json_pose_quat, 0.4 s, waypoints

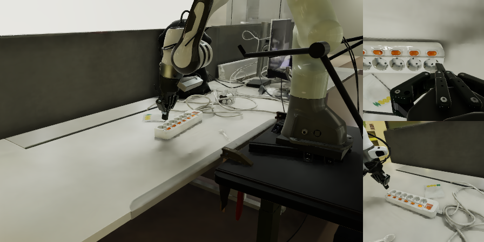R 486 151 90, 18 2 -98, -13 99 0, 0. Camera -297 1060 465, 58 -75 -31, -79 -61 0
{"arm": {"position": [0.486, 0.151, 0.090], "rotation": [0.092, -0.066, 0.994, 0.004], "gripper": 0.000}}

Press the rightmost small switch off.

{"arm": {"position": [0.477, 0.148, 0.095], "rotation": [0.088, -0.068, 0.994, 0.004]}}
